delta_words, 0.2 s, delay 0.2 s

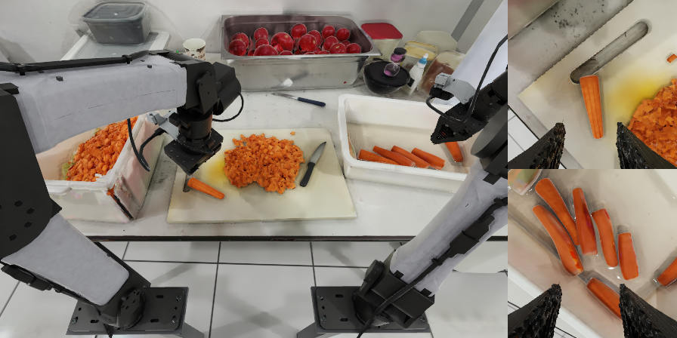R 440 408 417, -12 97 21, 83 -2 56, 51. L -129 444 353, -20 96 17, 61 -1 80, 44. Camera 562, 1 79 61, 100 -1 0

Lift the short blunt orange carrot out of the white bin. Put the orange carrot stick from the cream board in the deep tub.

R right 47 down 41 away 19 tipnear 3 ccw 12 tipright 2 close 1 L right 10 down 25 near 2 tipnear 1 ccw 10 tipleft 1 close 1
